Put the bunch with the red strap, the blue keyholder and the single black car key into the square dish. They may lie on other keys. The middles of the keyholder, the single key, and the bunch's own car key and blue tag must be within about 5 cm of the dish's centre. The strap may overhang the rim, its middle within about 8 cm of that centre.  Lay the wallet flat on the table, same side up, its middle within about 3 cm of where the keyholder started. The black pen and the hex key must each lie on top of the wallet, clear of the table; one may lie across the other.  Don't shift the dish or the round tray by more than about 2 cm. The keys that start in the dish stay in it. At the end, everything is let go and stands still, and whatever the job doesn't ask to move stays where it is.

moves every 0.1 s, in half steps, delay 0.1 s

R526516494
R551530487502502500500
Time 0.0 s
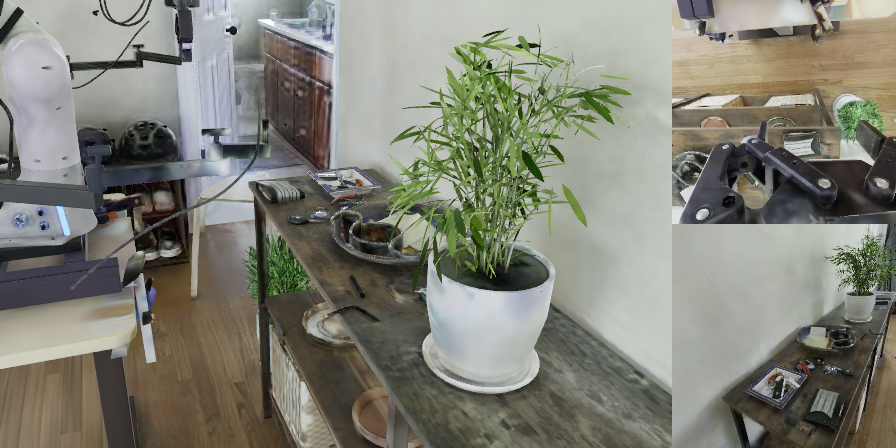C523 R421560603501599486472514595089e327477539

R551530485
R564538480502502502500
R574542477504502500500
R584548474
R568540477502500500500
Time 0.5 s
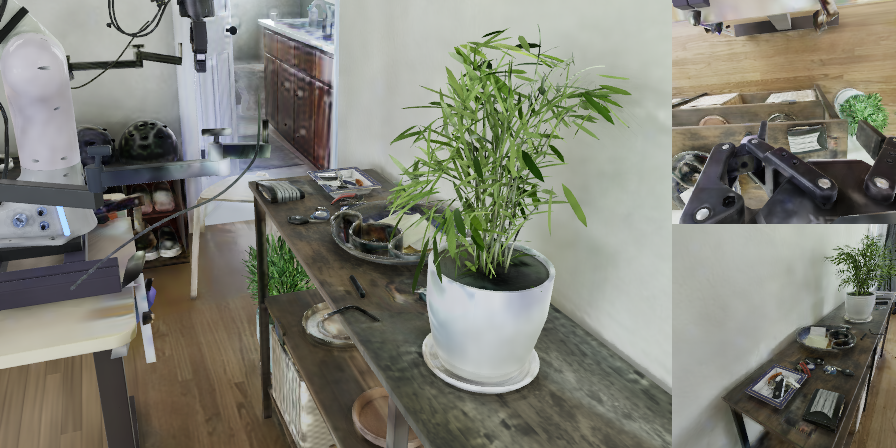C523 R432567601501599489475511596089e332474543

R568542479502500500500
R574542479504500500500
R584544478504502500500
R570536479
R573538481
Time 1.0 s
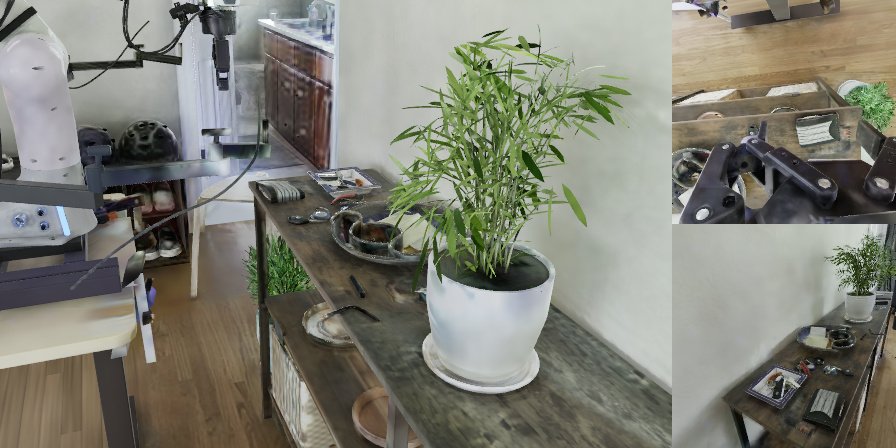C523 R443575597500600491478508597089e343471547

R581538482502500500500
R591540481
R575532483502500500500
R579536482504500500500
R583538482
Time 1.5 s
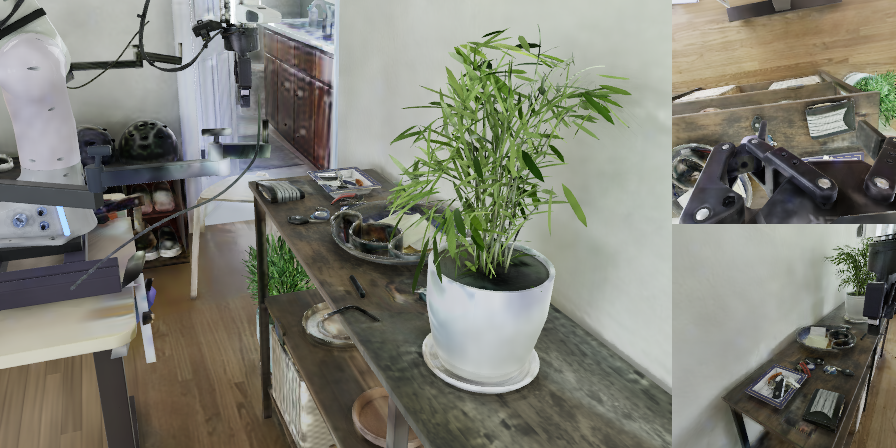C523 R455582593500600493480506598089e355469551

R590542479504500500500
R575534483
R579536482502500500500
R585540482502500500500
R592544479502500498500
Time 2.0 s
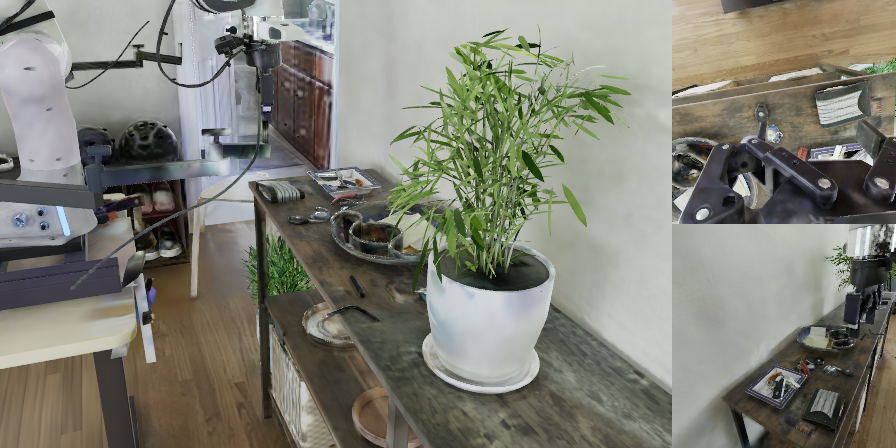C523 R467589590499600496482504598089e368468554

R577536481
R579538480502500500500
R575534483
R575532483502500498500
R569530485
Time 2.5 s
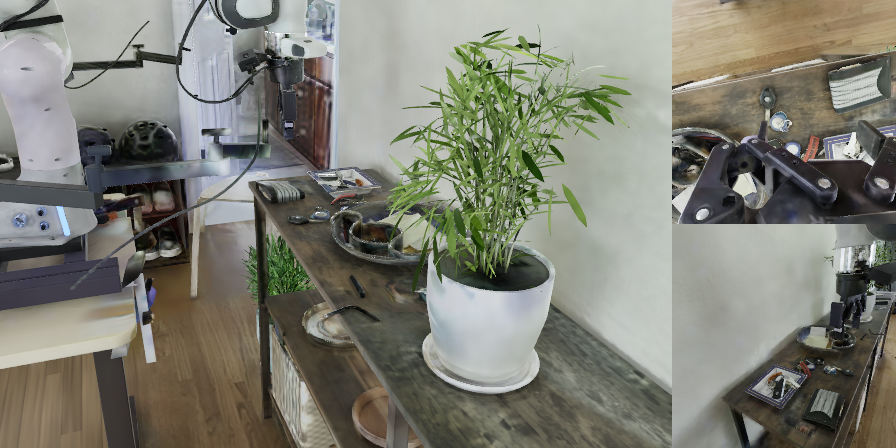C523 R479596587499600498484502599089e381470555

R559524486502500498500
R551520489
R543514490
R537510490
R533508491
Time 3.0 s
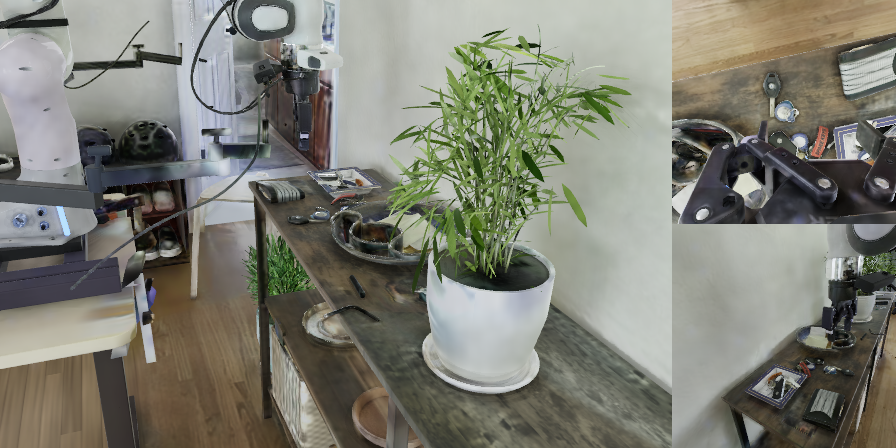C523 R486601585499600499486501599089e389473556

R533508491
R533508491502498498500
R531508491
R527506491
R522502494
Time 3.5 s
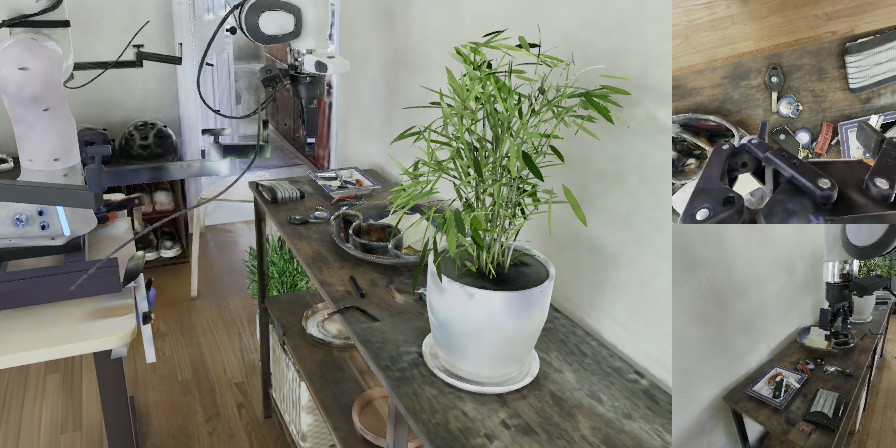C523 R489603584499600499486500599089e392474556

R516500496
R514498499
R512496499
R510498499
R508498499
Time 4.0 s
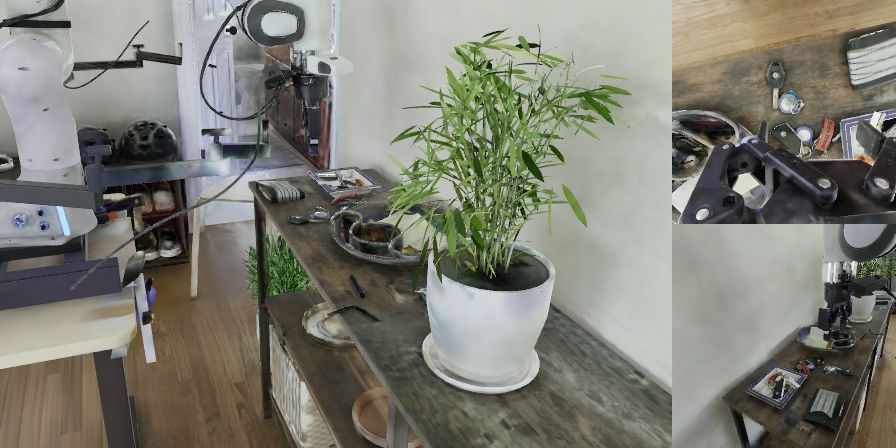C523 R491602584500600500485500599089e393474556

R504500500
hold
hold
hold
hold
R489520487500500500489
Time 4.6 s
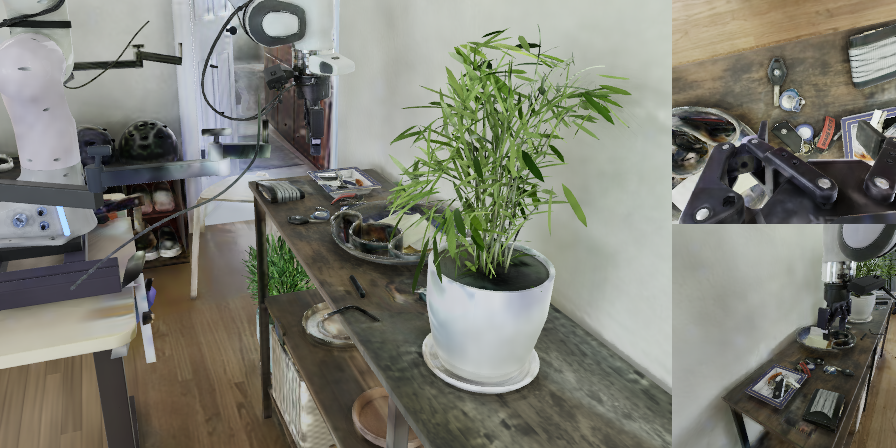C523 R491603583500600500485500599089e394475556

R479538474500502500489
R470562461500502500472
R461576451500502500481
R459574454500502500483
R464570461500500500484
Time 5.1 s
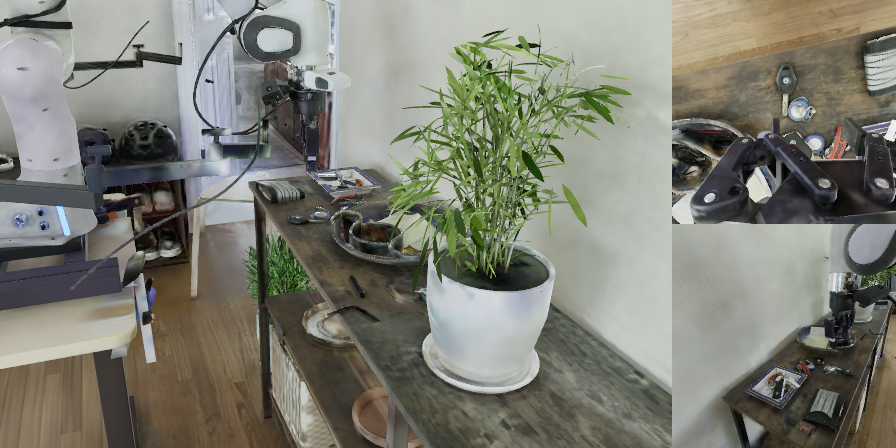C523 R488613577500600500486500599058e397476556

R471562473500500500492
R476554480500500500493
R481546486
R483538488
R485530489
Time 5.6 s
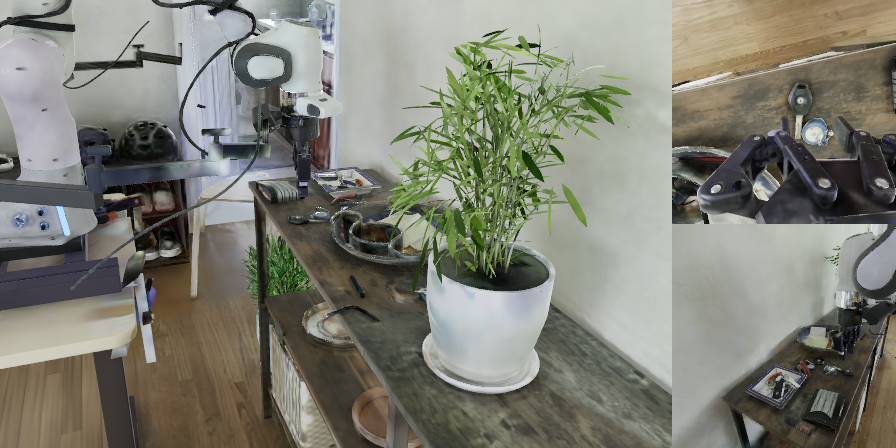C523 R485623574499600500486500599050e401478556

R487524491
R489522493
R489520495
R489520495
R489520495
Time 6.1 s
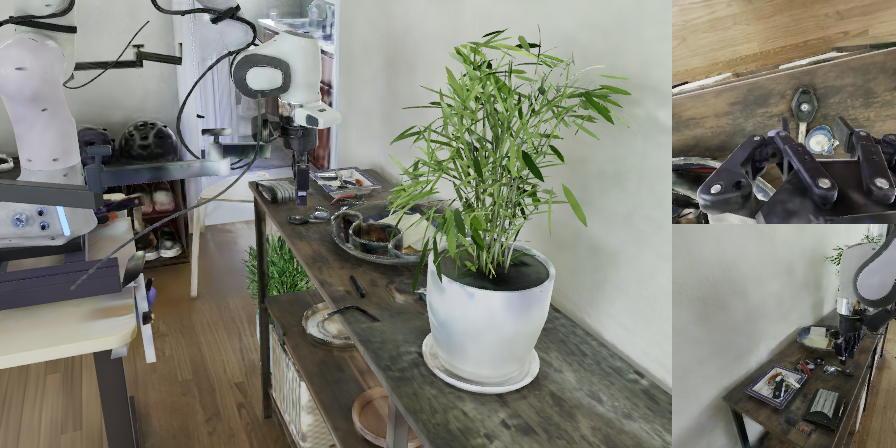C523 R485627573499600500486500599050e404480556

R489514495
R489508495
R491502495
R491500495
R491500495
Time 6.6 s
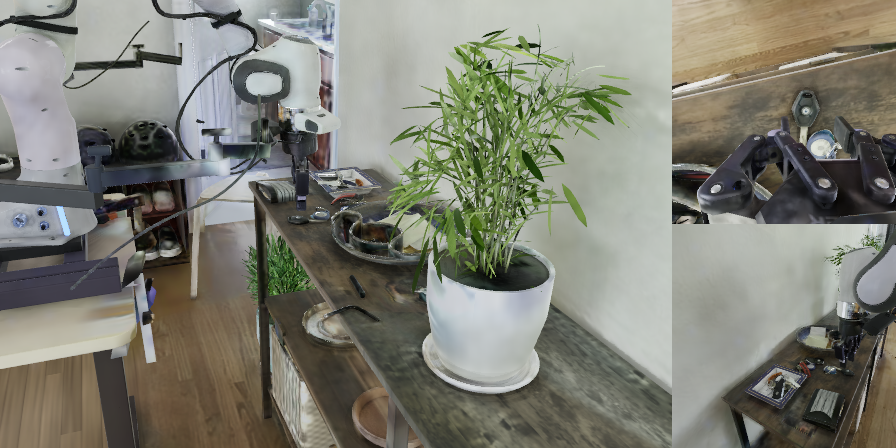C523 R485629573499600500486500599050e405480556

R492498497
R494496497
R498496498
R498494498
R498494500
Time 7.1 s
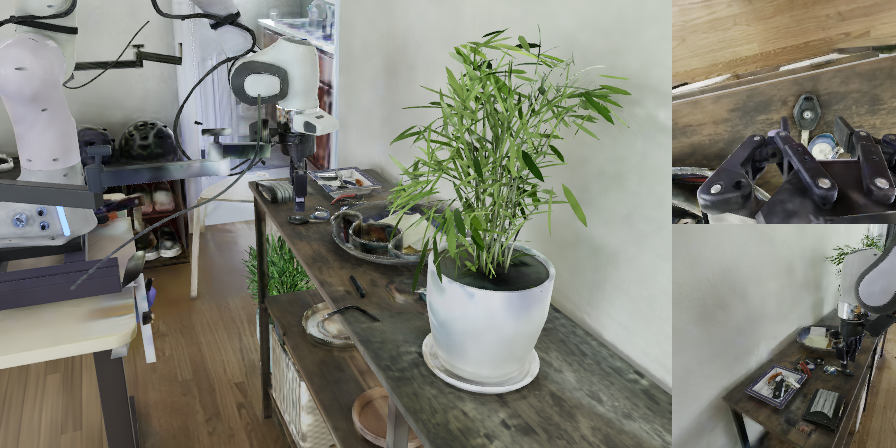C523 R484630572499600500486500599050e405480556

R498494500
R498494500
hold
hold
hold
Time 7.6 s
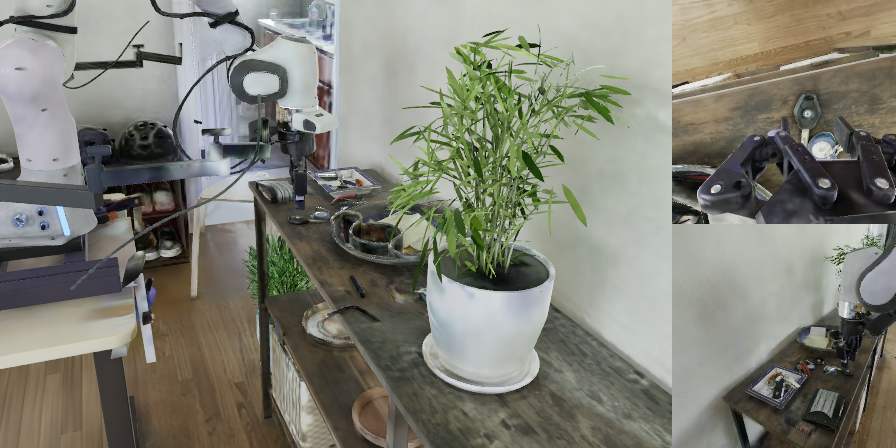C523 R484629572500600500486500599050e405480556

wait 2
R500514502
R500528502
R500528502
R504536502
R506538501
R508540503
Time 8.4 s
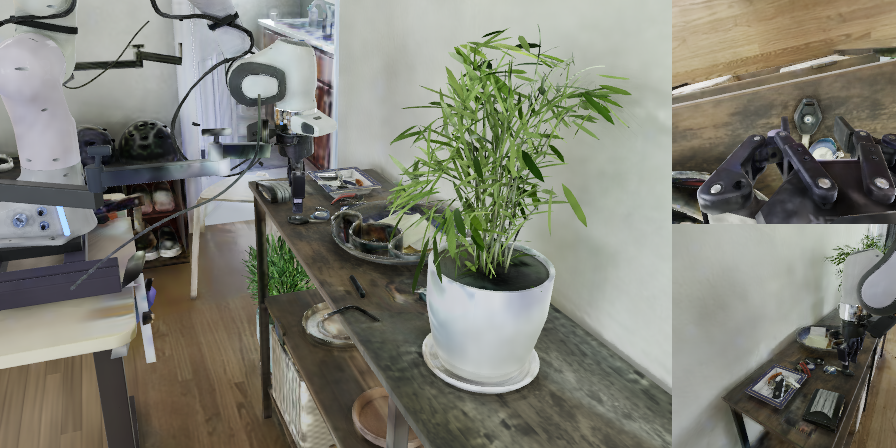C523 R482631572499600500485500599050e406481556

R510534503
R510532501
R512532501
R512532501
R512534501
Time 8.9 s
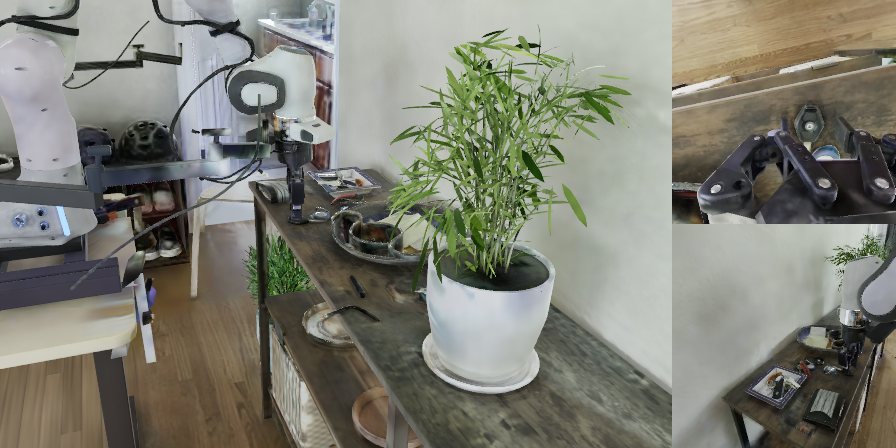C523 R482635572499600500485500599050e408482556

R514532501
R514526501
R516520500
R516516500
R516514502
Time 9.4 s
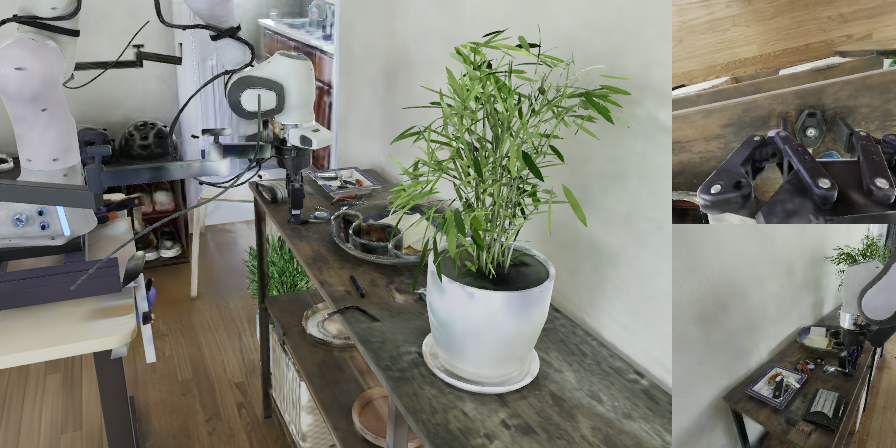C523 R481637572499600500485500599050e410483557

R516514502500504498460
R514514501500504500460
R510512501500502500460
R506508501500502500463
R502506502500500500468
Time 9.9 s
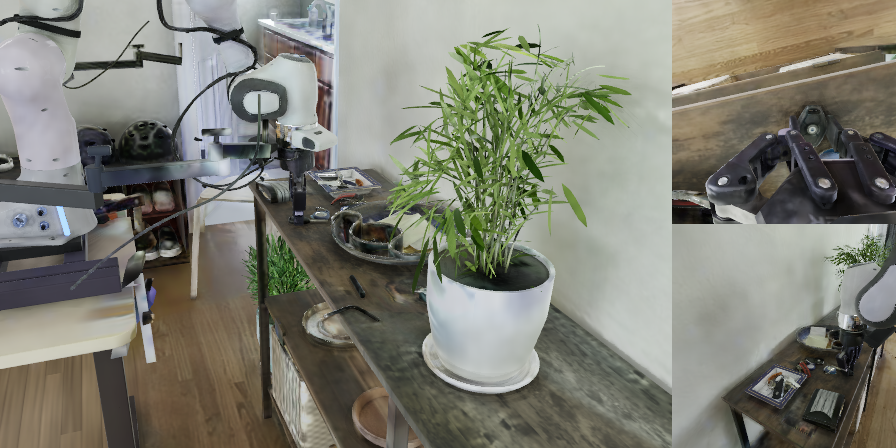C523 R484638572500600500487500599033e411484557

R500506500498500500468
R498506500498500500468
R498506500
R498506500
R498506500
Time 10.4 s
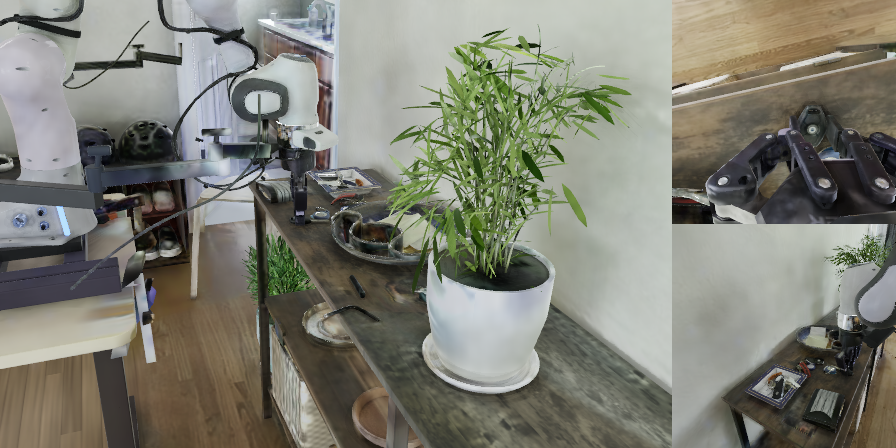C523 R484638572500600499487501599033e411484557

R498506500
R498506500
R498506500
R498506500
R498506500
R498506500
R498506500
R498506500
R498506500
R498506500
R498506500
R498506500
R498506500
R498506500
R498482496
R497458494
R502422500500510502490
R503386510500520502490
R512388537500524502490
R516404563502524502490
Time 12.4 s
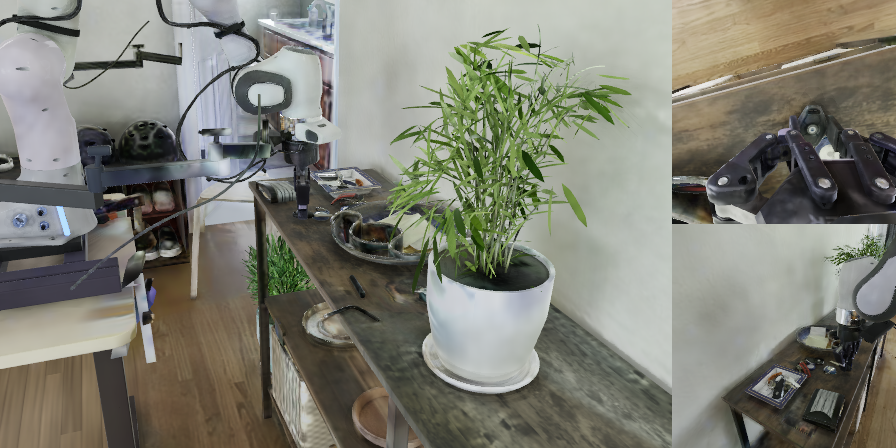C523 R487630573500600499494501600033e409483557

R516432583502524502490
R508456568502516504490
R511472569502516504490
R519480573502518504490
R528486584502520504490
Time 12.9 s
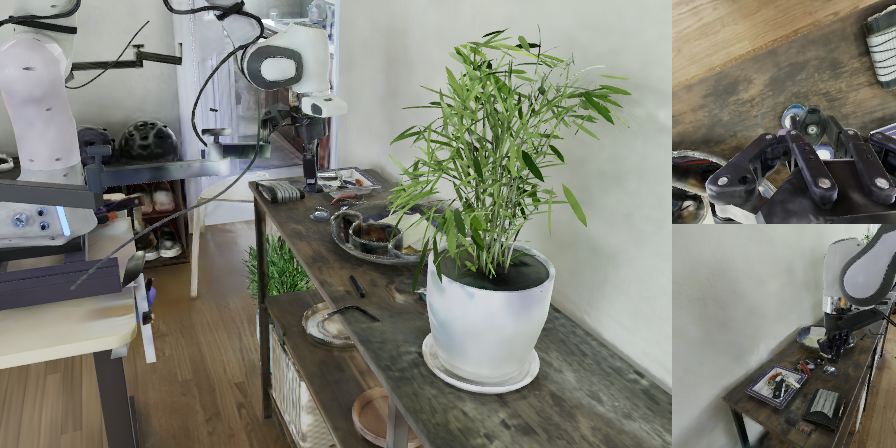C523 R491623586502600499506501600033e406481561

R521488568503516506490
R523488572503516506490
R527486576503518506490
R532484585502520504490
R525484570500514504490
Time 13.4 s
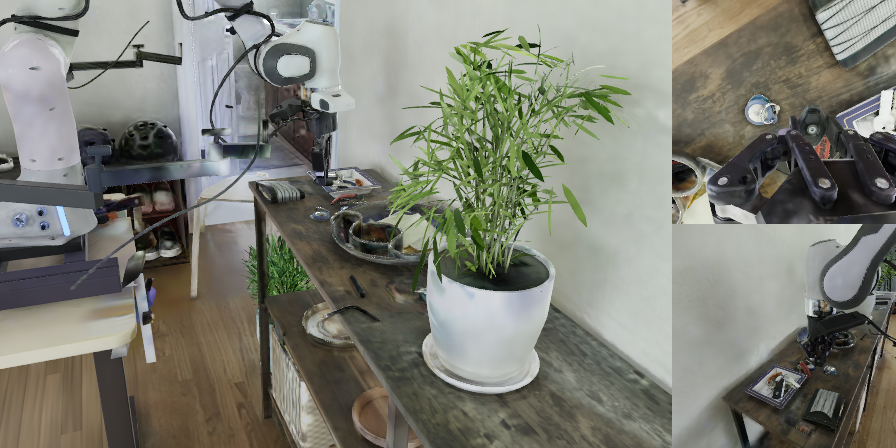C523 R497624599502600499517501599033e410485566

R525486574501514506490
R527486576501516506490
R534484583500520504490
R526484566500514504490
R527484570500514504490
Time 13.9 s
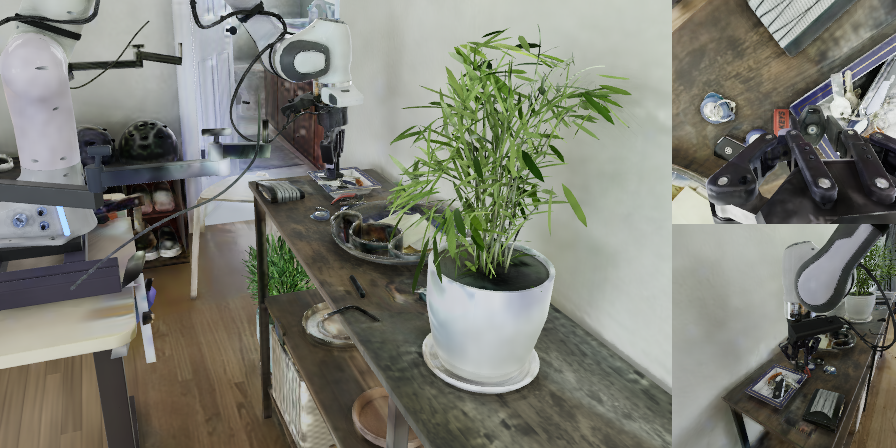C523 R503624613501600499526500596033e414490571

R529486570500514504490
R531484573500516504490
R526484564500512504490
R521494552500514504490
R516502539500514504490
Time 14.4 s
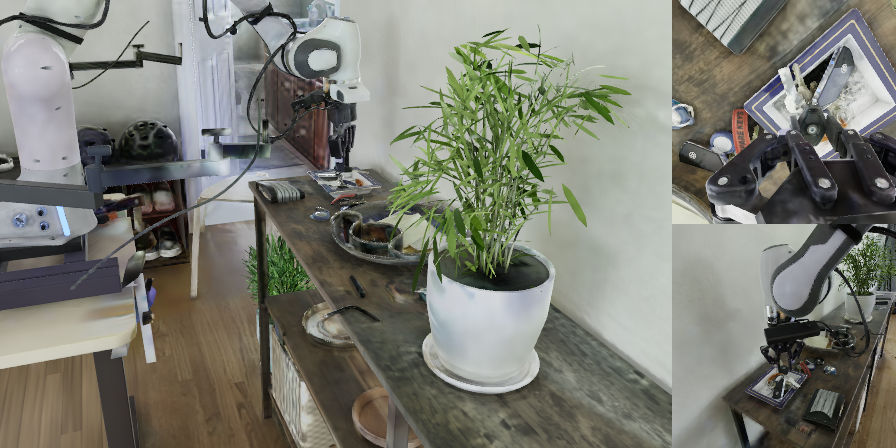C523 R508625625502600500534500594033e418496577

R513506531501514506490
R508504525501512506490
R504502518501510506490
R499500514500506504490
R495498509
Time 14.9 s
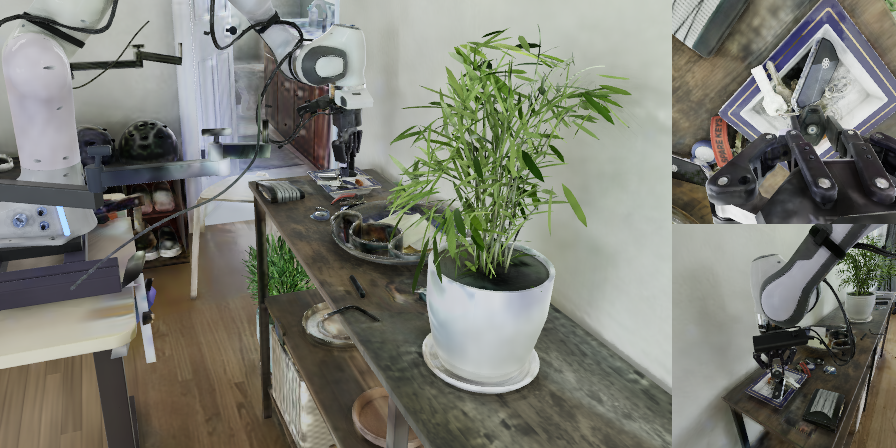C523 R511630628501600499540501591033e421501580

R495494509
R495494507
R495492507
R495490507
R495486507
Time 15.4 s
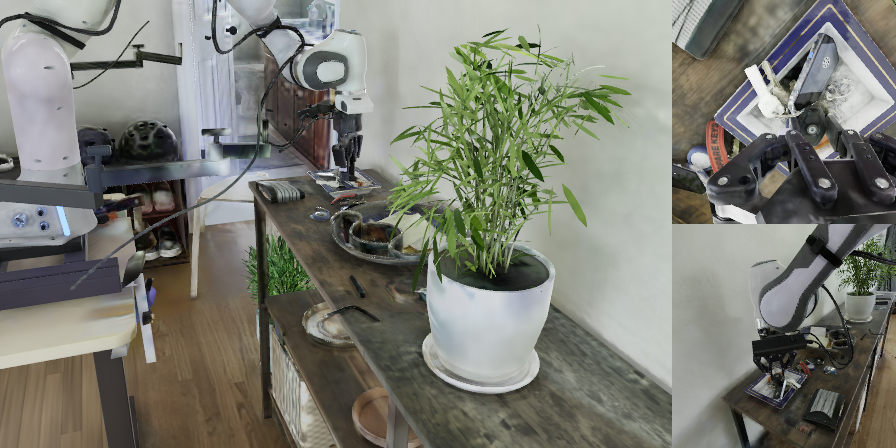C523 R511632628501600498541501591033e422503581

R495486507
R495486507
R493486507502502504514
R493486507502502504509
R495486507502502504509
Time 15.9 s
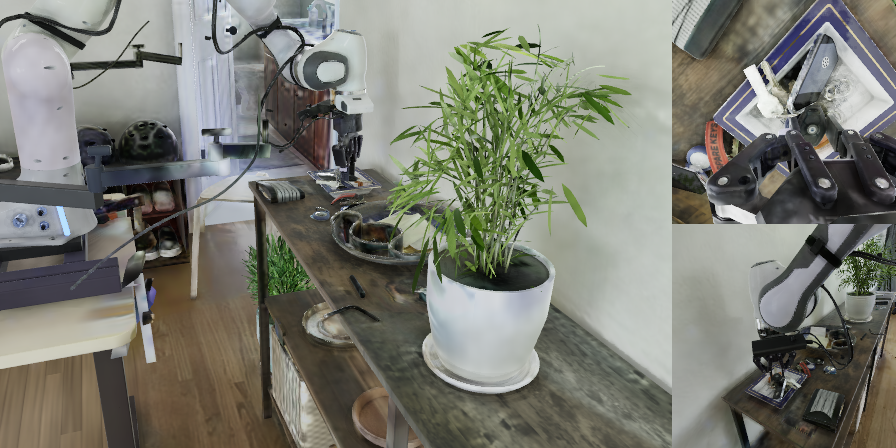C523 R511632629501600499541501591038e422503581

R494486503
R494488501
R494490499
R496492496
R496494496
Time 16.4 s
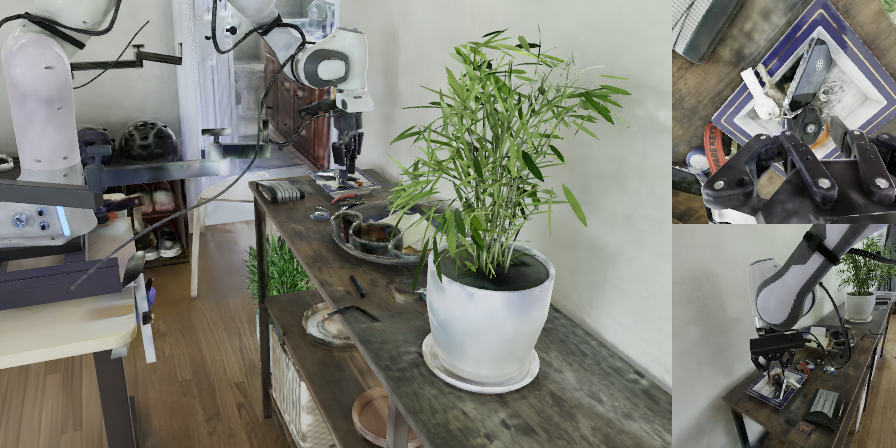C523 R511631629499600499542501591042e422503581

R496496496
R496498498
R498500496
R496502496
R496502496
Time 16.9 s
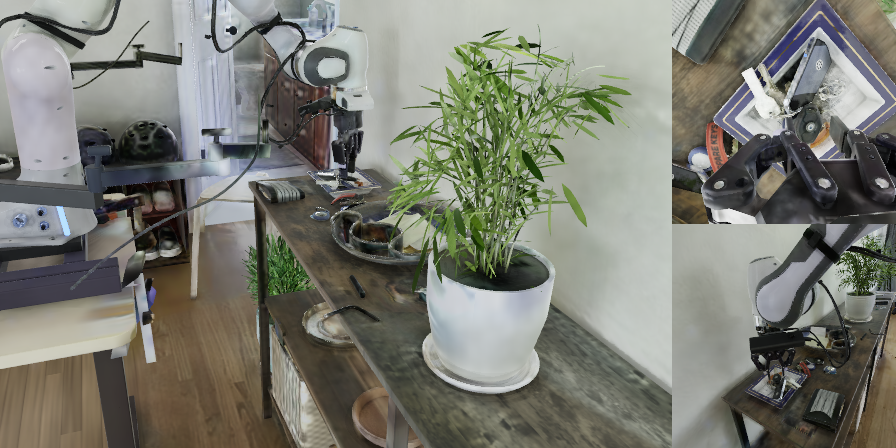C523 R510630629499600499542501591042e421502581

R496502498
hold
hold
hold
hold
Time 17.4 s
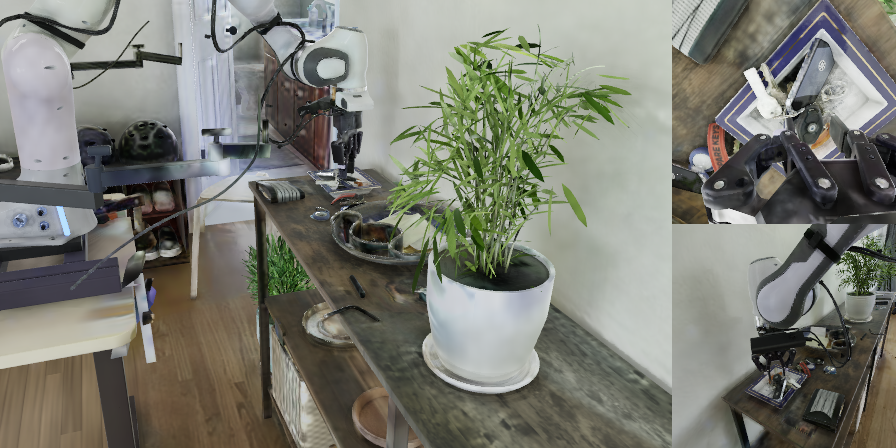C523 R510630629499600499542501591042e421502580

hold
hold
hold
R502474500502506498500
R502446498502512498500
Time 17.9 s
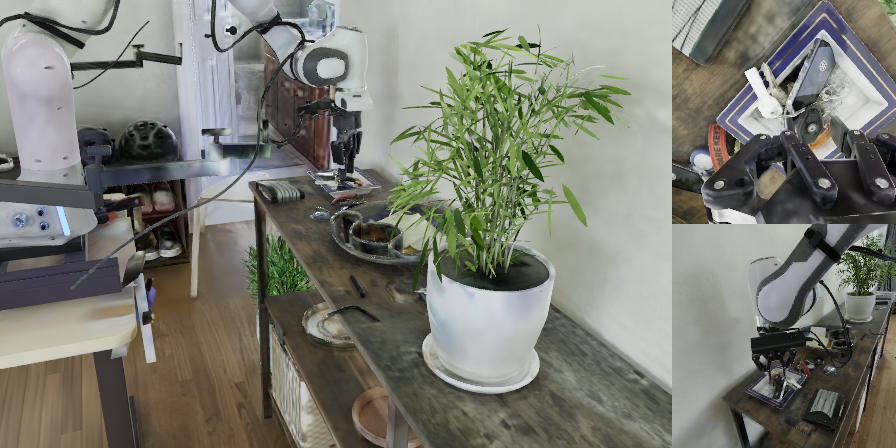C523 R510630629499600499542501591042e420501580

R493436473500526498500
R485434447500540500500
R472456420498546502500
R463476407498548502500
R464490415498542502500
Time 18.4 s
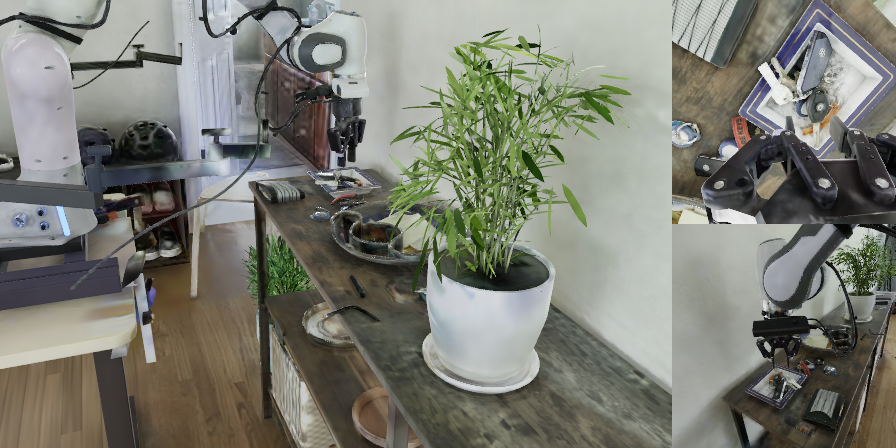C523 R509620620499600500559500581042e416494576

R466498417498540500505
R468500417500542498505
R473498426500538498500
R473496424500540498500
R474494420500542498500
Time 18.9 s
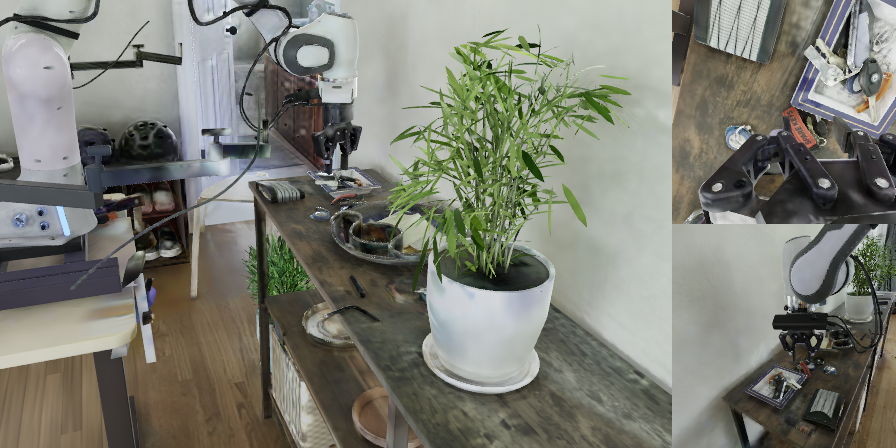C523 R503621604498600500576501565047e411488572

R477494430500538498500
R477496426500538498500
R477498424500540498500
R479498430500538496500
R482508439500536496500
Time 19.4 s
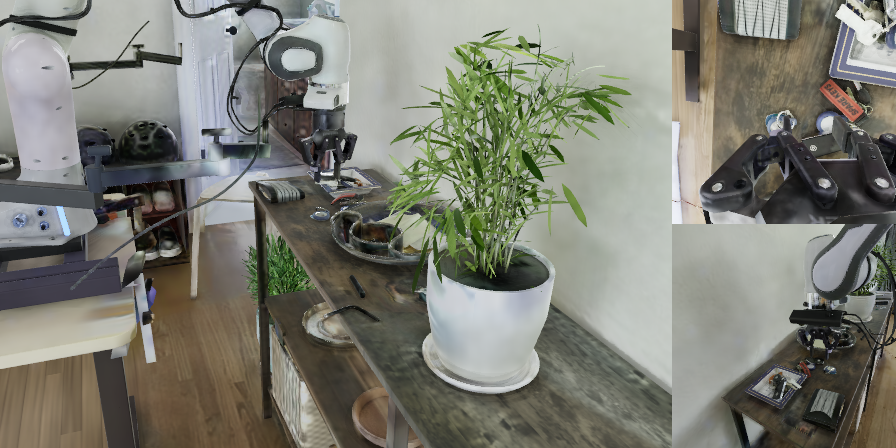C523 R498621588498600500589502546047e408484567

R485514453502536496500
R491520465502532498500
R495518472500528498500
R502520484500524498500
R507520493500520496500
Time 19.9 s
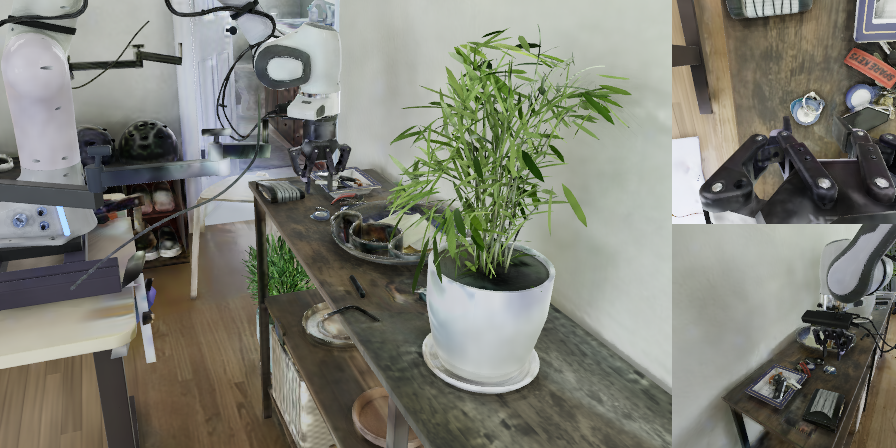C523 R494624580498600500595502530047e406483565

R512520499500518496500
R512522499500516498500
R514526499498514498500
R518528498498514498500
R518528500498512498500
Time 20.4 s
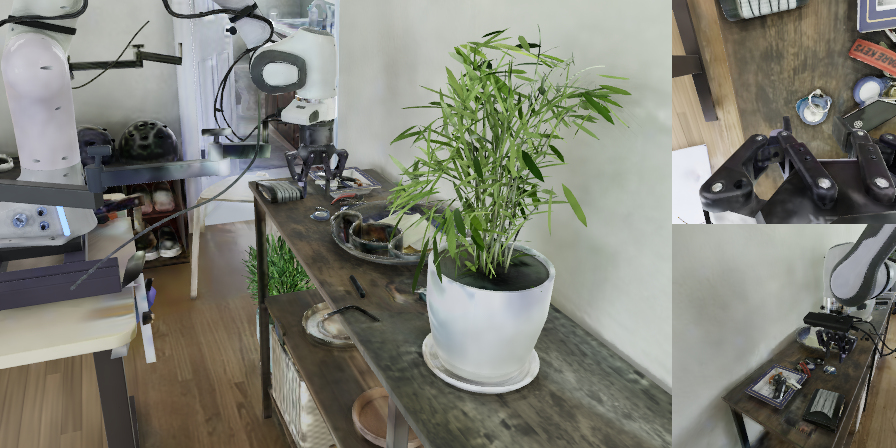C523 R492626579498600501597501523047e407483565

R518522502498510498500
R520516504498508498500
R520512504498506498500
R520510504
R520510504
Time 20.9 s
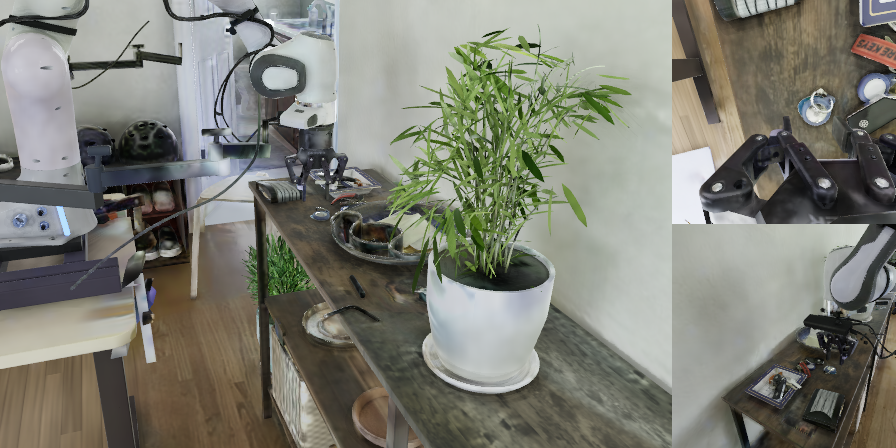C523 R492628579498600501598501520047e408484566

R520510504
R516508504
R513506505
R506504503
hold
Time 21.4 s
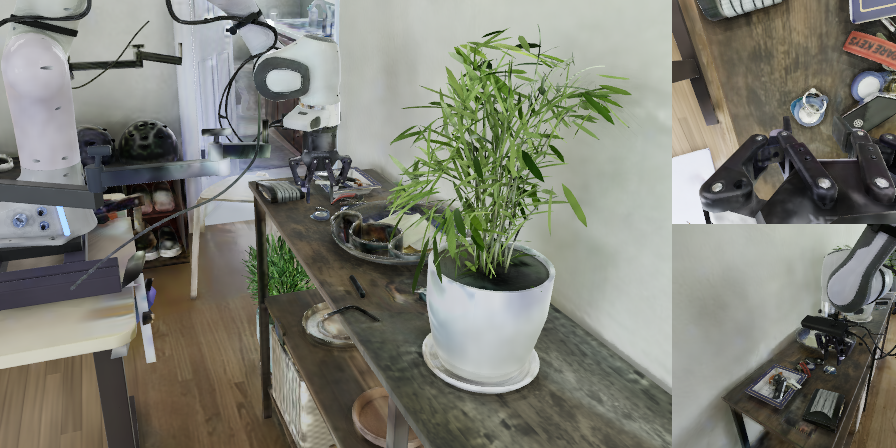C523 R495629579499600500598501518047e410485567

hold
R498496500
R498496498
R498496498
R496496498
R496496498
R496496498
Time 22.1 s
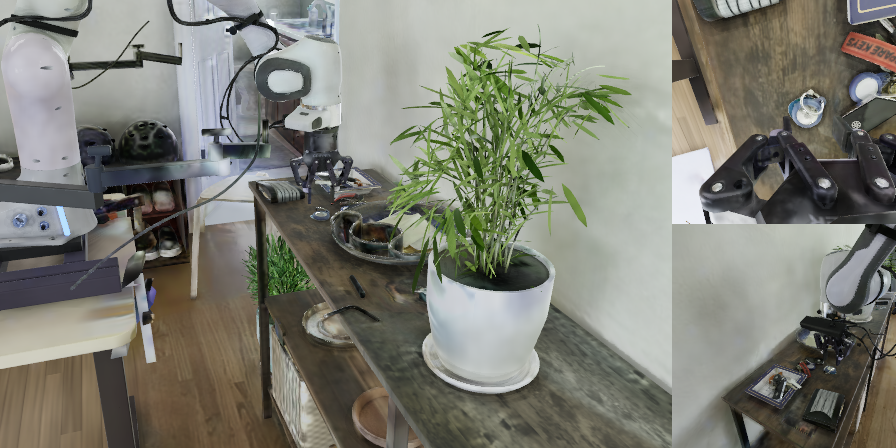C523 R495630579499600500598501518047e410485567

R496496498
R496496498
R496512498502508500508
R496526496502514500508
R496530496502514500506
R498536498502510500500
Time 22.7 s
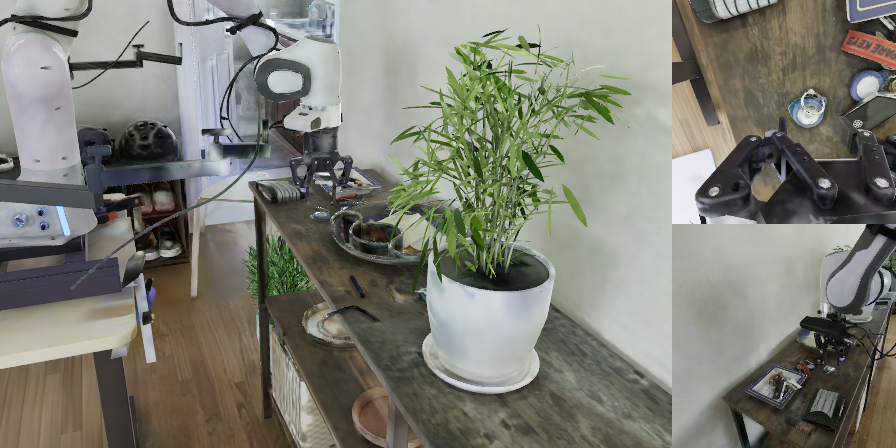C523 R495631579499600499599501515055e410486567

R500538500502506500500
R502538500
R502530502
R504528502
R504528504504504498500
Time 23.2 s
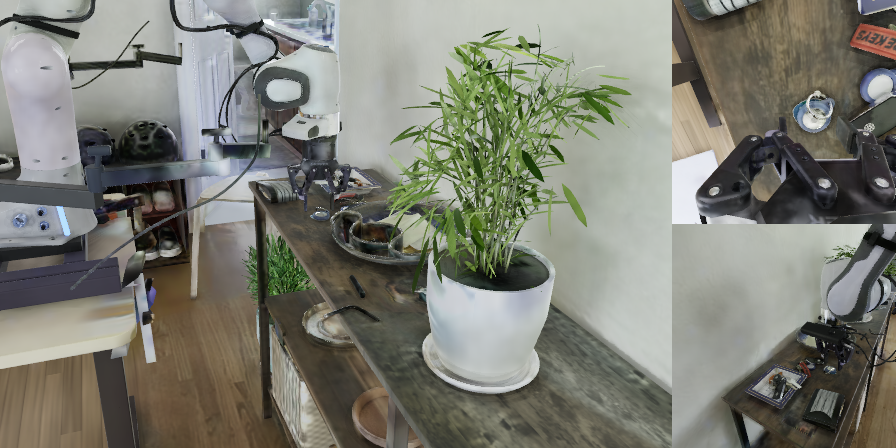C523 R494635578499600498599501514054e412488568

R506530503504504498500
R504532504
R504526502
R504520502
R506514501
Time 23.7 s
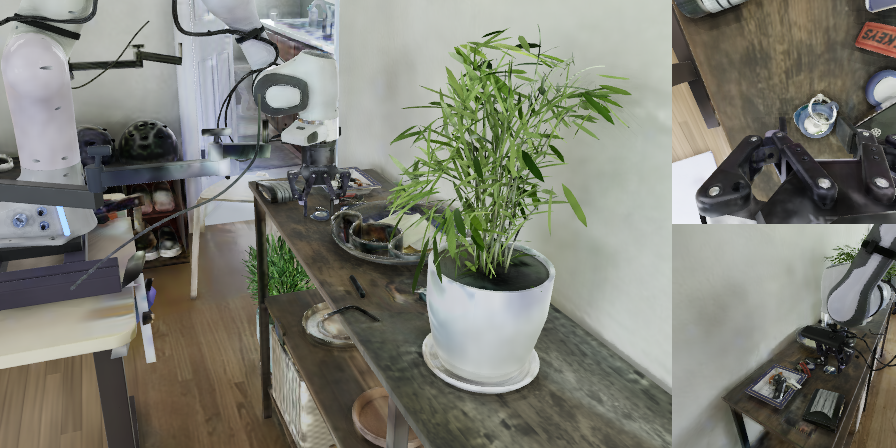C523 R494638578499600498599501513054e414489569

R506512503
R506512503504504500460
R504510502504502500460
R504508502502500500460
R504506500502498500460
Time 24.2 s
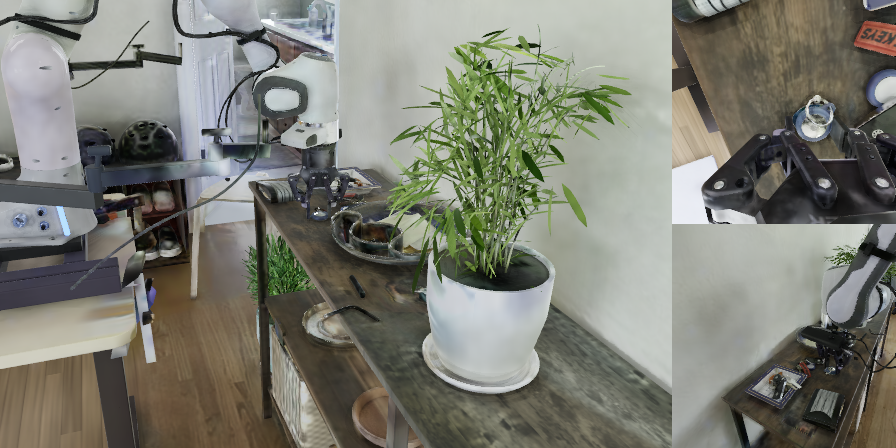C523 R494639579500600500599500510038e415490569

R504504500500498500463
R502504500500498500463
R500504500500498500463
R500504500
R500504500
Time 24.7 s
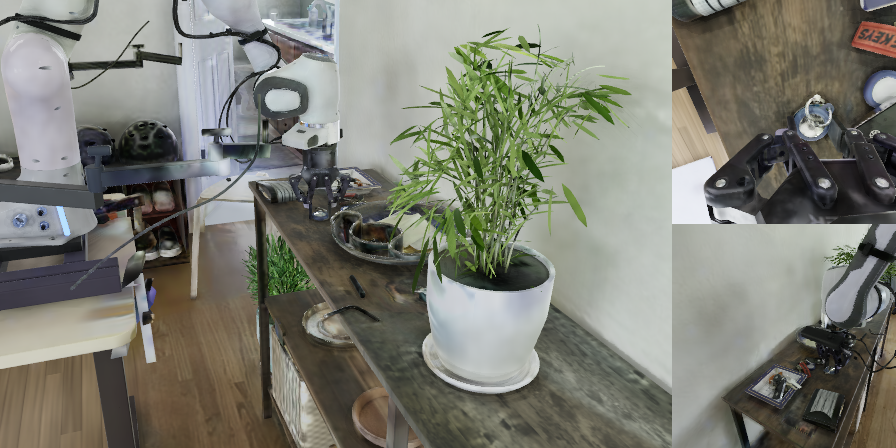C523 R495639579500600500599500512038e415490569

R500504500
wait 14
R500474500
R500446500500496500490
R500402504500492500490
R497360506498486502490
R497358528498482502490
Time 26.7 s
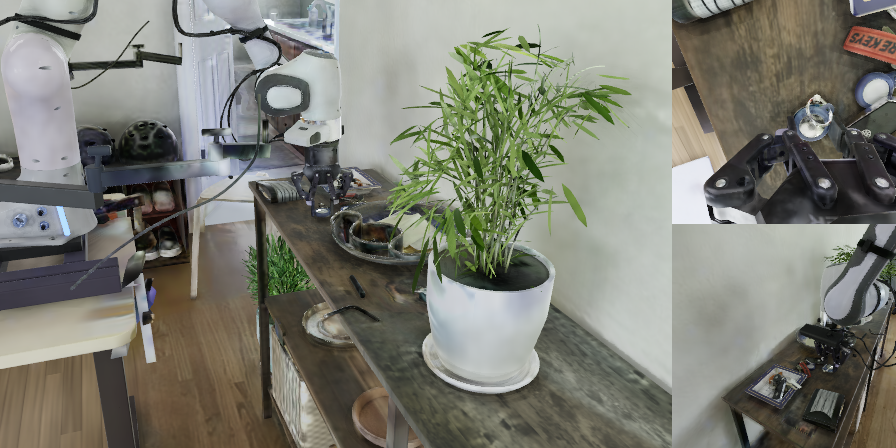C523 R497634580501600501599499514038e413488568

R495370549498482502490
R494398561496482502490
R495434571494484503490
R499458576494486503490
R504472580494488503490
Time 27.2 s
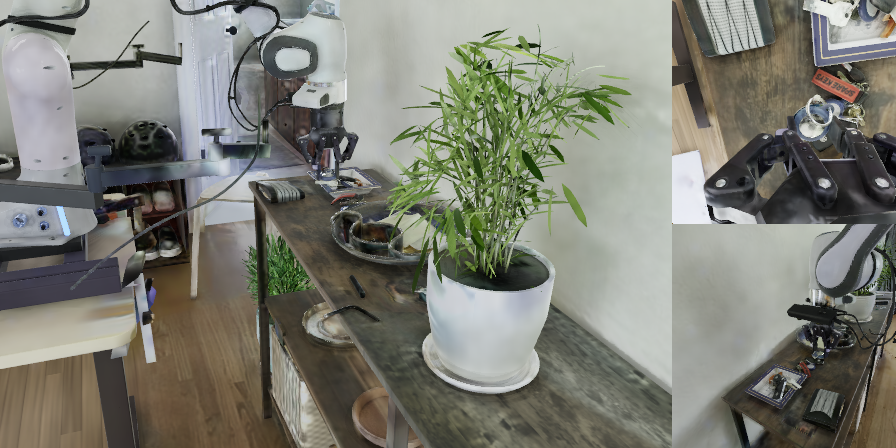C523 R499618594501600503597498526038e406483568

R510480581492490503490
R516484581492492503490
R520486580492492503490
R522486582492492503490
R524484582492494501490
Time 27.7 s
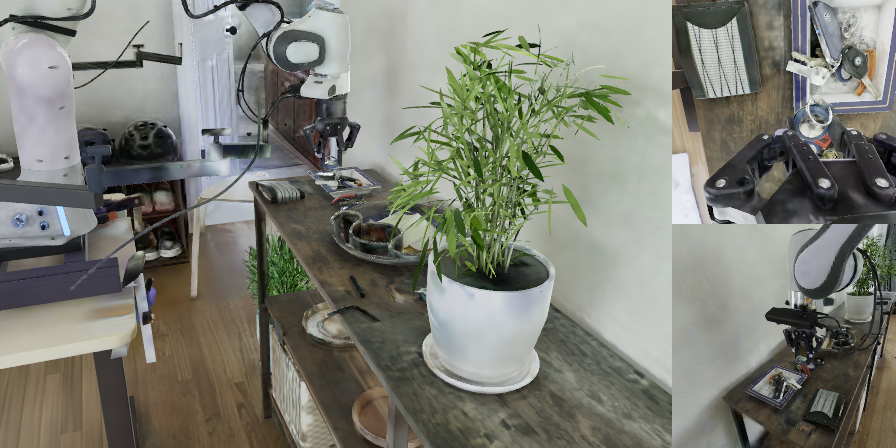C523 R501618612500600504594499534038e409487574

R526482582490494501490
R526490582490492501490
R526498580490492501490
R524502566490494501490
R520520540490494501490
